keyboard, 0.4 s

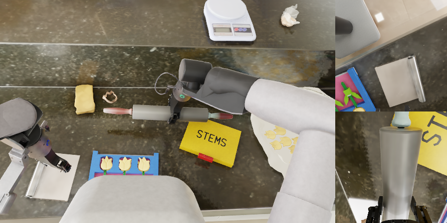R 80 770 525, -18 97 15, 0 15 -99, 50. L -242 727 302, 0 99 11, -94 -4 34, 49. Camera 846, 7 82 57, 100 -9 0

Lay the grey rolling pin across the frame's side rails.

R> a35 s49 k3 x42
